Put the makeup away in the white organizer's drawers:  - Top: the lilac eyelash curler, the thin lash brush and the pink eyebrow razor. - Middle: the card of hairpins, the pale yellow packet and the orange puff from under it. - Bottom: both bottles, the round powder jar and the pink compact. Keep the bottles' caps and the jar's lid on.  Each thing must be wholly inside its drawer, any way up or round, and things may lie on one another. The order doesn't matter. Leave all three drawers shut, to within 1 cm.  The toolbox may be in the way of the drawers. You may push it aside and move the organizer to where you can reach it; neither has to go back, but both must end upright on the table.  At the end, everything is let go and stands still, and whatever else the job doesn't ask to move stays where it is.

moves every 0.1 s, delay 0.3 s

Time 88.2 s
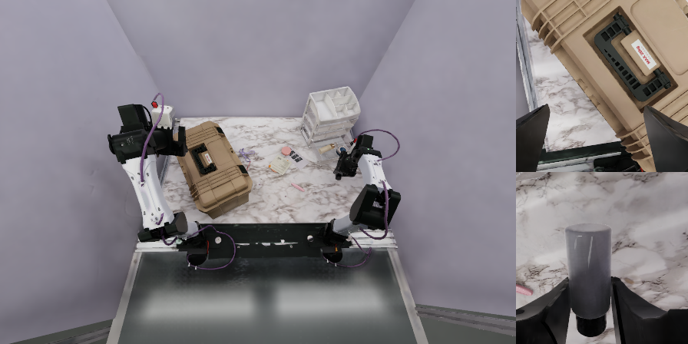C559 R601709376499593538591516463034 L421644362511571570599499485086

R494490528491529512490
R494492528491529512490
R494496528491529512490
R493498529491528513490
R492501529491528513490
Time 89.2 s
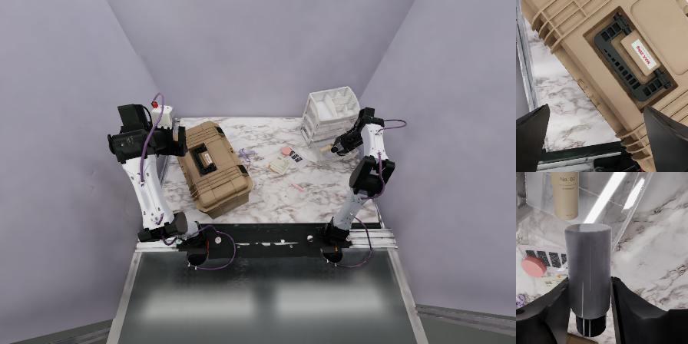C559 R601701406494595531547530417034 L421644362511571570599499485086

R500521530506506500490
R499534524505504500490
R497543516503503500490
R495542507
R494538501497501501490
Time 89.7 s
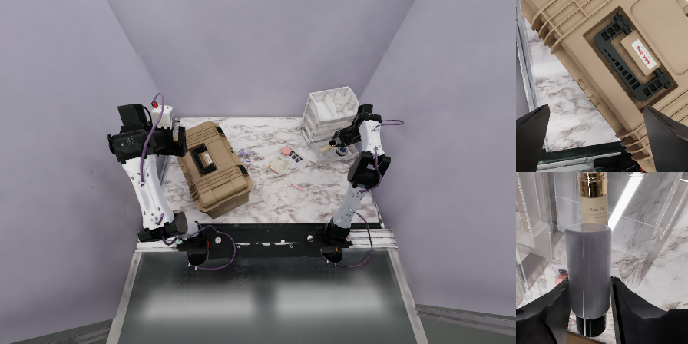C559 R602704417495593537538536415034 L421644362511571570599499485086

R494530500497501501490
R494528497496500501490
R493528493495500501490
R493528492495500501490
R493525492495500501490
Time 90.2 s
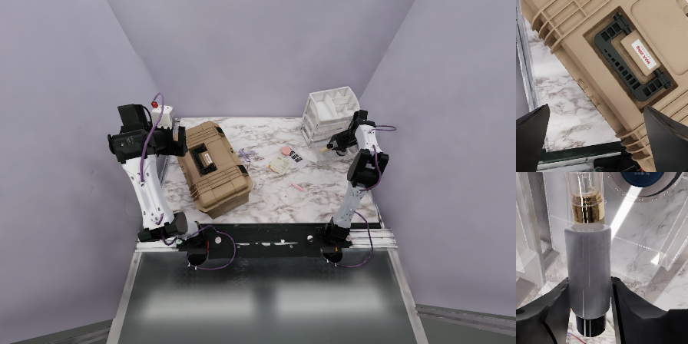C559 R602714418494593536537536414034 L421644362511571570599499485086

R495522493496500501490
R496520494496501501490
R497521492495501501490
R497522491494501501490
R497521492495501501490
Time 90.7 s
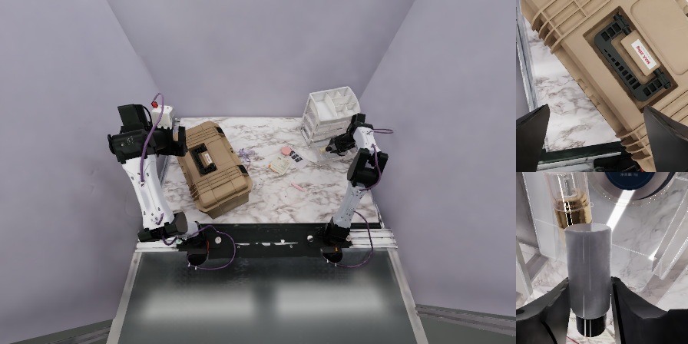C559 R602718416493594534537534414034 L421644362511571570599499485086

R497519492495501501490
R497516492496501501490
R498514493496501500490
R498514494496501500490
R498514494496501500490
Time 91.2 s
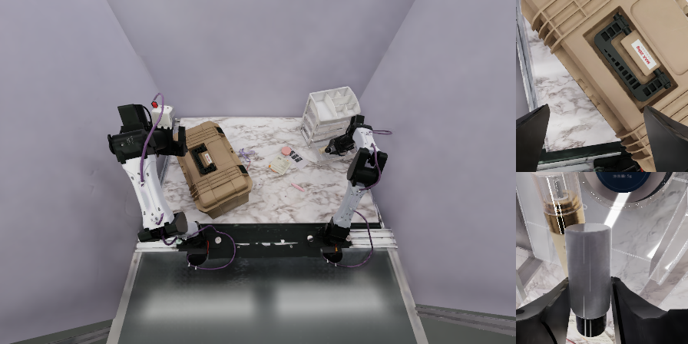C559 R602721415493594532537532413034 L421644362511571570599499485086

R498512494497501500490
R499509495
R499504498
hold
R500498503
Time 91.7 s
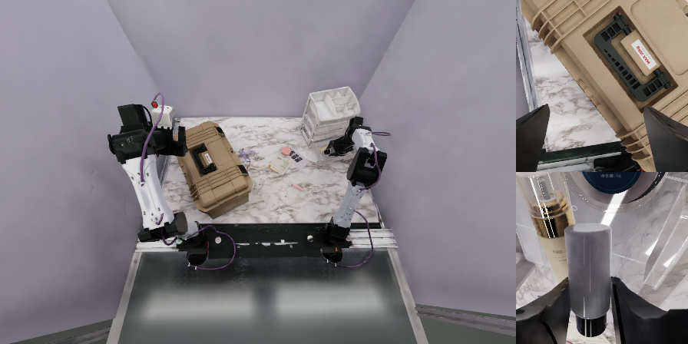C559 R601724413492595529537530412034 L421644362511571570599499485086

R500498502
R500498501
hold
R500498500
R500498500
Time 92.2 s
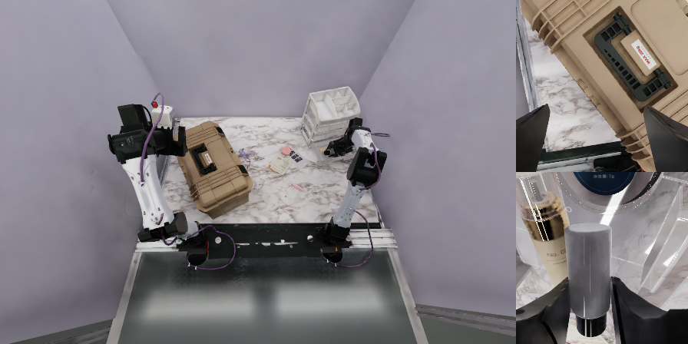C559 R601725414492595529536530412034 L421644362511571570599499485086

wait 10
R500498500500500500514
R500498500500500500511
R500499500500500500509
hold
hold
